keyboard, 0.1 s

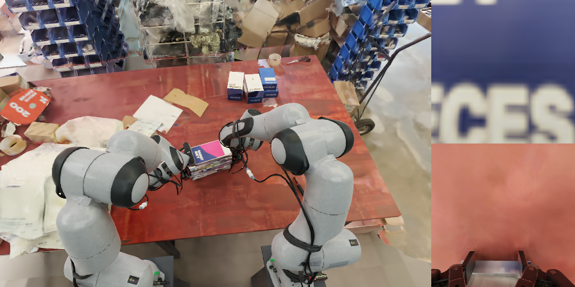R 52 1079 631, -28 95 -9, 35 1 -94, 60. L -170 1072 548, 28 96 10, 34 0 -94, 58. Camera 1090, -2 83 56, 100 2 0

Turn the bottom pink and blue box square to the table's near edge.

R> r1 s2 e1 x1 L> w1 e1
